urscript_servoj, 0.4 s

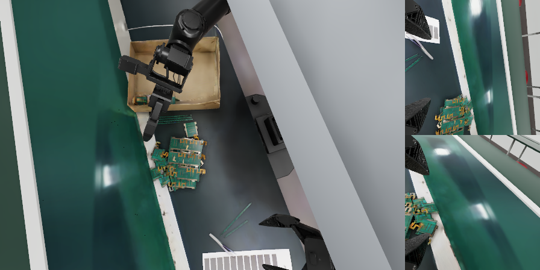R joints -13 -36 28 -115 -108 21 -45, 490 -57 154, 61 49 -63, -16 -70 -70, 92. L joints 56 8 48 -162 27 50 -32, 272 332 221, 78 -22 -58, -27 -96 -1, 92. Camera 356 117 766, -6 -19 -98, -95 30 0
servoj([-0.2322, -0.6206, 0.4936, -1.9988, -1.8894, 0.3682, -0.7844]) # right
rq_move(0) # right
servoj([0.9767, 0.1347, 0.8425, -2.8213, 0.4792, 0.8642, -0.5605]) # left
rq_move(0) # left

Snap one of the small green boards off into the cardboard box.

servoj([-0.5407, -0.6025, 0.8331, -1.8497, -2.2219, 0.2866, -1.1193]) # right
